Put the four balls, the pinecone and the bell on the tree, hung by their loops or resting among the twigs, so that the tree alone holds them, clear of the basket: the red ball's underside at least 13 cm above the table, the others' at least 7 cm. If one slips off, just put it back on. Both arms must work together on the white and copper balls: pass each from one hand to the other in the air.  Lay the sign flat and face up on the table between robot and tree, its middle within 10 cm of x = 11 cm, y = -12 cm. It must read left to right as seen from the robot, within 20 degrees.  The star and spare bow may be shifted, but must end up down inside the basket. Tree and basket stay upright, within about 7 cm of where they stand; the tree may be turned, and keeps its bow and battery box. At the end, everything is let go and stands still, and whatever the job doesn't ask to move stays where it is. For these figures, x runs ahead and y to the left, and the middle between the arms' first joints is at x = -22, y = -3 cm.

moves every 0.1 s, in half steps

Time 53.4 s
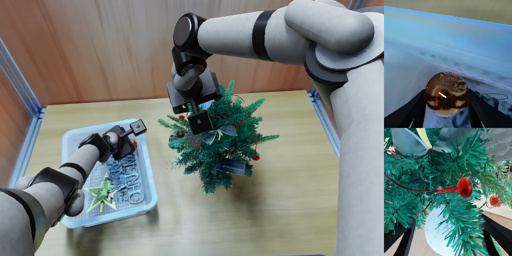C551 R507634377531589533408537486070e540544306 L447714402525584549552531420044e439620307

L500508492
L498508492
L500508494
L498508494
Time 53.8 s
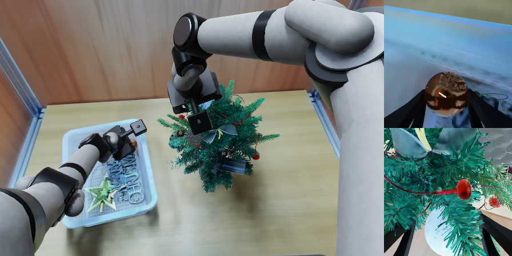C551 R507634377531589533408537486070e540544306 L447714402525584549552531420044e439620307

L498508492
L498508494
L498508494
L498508494
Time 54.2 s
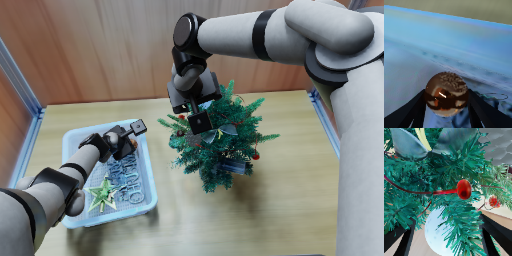C551 R507634377531589533408537486070e540544306 L447714402525584549552531420044e439620307

L498508492
L498508494
R496492502 L498502494
R492484506 L498498492
